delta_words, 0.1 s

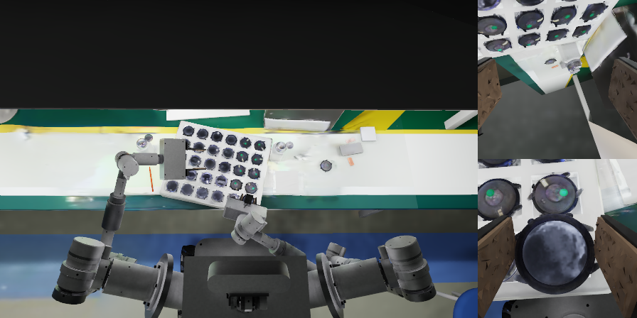R 58 1252 260, 14 82 56, 96 2 -27, 47. L -125 1172 401, 82 54 18, -1 -31 95, 65. Camera 1369, 2 95 32, 100 -2 0

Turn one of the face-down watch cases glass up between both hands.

R right 1 down 17 near 2 tipnear 1 ccw 3 close 12 L right 3 near 1 tipaway 0 close 1
